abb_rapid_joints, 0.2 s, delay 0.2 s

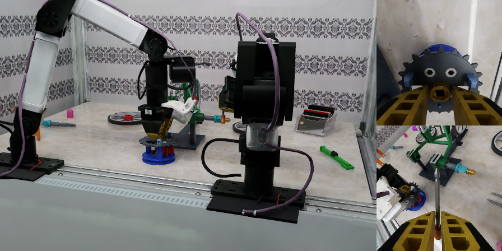R joints 8 32 28 -41 -36 -6, 179 -184 155, 50 64 -58, 58 -75 -33, 4. L joints -64 107 80 -60 0 32, 155 -10 69, 1 -2 -100, -99 10 -2, 25. Camera -865 -412 398, 92 29 -27, 30 -95 1
T_ROB_R: MoveAbsJ [8.0,31.6,28.3,-41.4,-35.6,-5.9], vmax, fine, tool0;
T_ROB_R: g_MoveTo 4.1;
T_ROB_L: MoveAbsJ [-64.2,107.2,79.7,-60.4,0.5,32.5], vmax, fine, tool0;
T_ROB_L: g_MoveTo 24.5;

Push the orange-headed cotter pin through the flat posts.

T_ROB_R: g_MoveTo 0.0;
T_ROB_L: MoveAbsJ [-65.0,106.0,78.0,-60.9,-0.2,55.9], vmax, fine, tool0;
T_ROB_L: g_MoveTo 0.0;
